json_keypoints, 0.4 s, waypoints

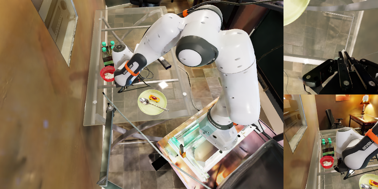R 518 279 13, 0 0 -100, 33 95 0, 9. Camera -49 527 898, 44 -29 -85, -56 -83 0
{"arm": {"points": [518.3, 278.2, 132.9, 513.6, 265.1, 12.9, 522.9, 292.2, 13.0]}}

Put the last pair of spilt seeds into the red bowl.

{"arm": {"points": [513.1, 277.7, 177.8, 508.5, 264.9, 57.7, 517.4, 291.5, 57.8]}}
